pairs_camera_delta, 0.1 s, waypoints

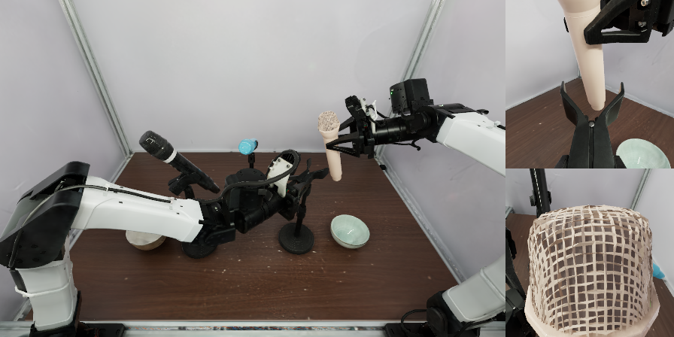R 195 -70 594, -93 13 35, 13 -76 63, 34. L 114 35 577, 75 -35 56, 66 48 -58, 29. Camera 645, 0 -78 -63

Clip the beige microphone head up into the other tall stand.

R: position x=-12 y=-4 z=-24 rotation rx=+2.7 ry=-5.9 rz=+1.9 grip=-34 | L: position x=+0 y=+0 z=+0 rotation rx=+0.1 ry=+0.0 rz=+0.0 grip=-29
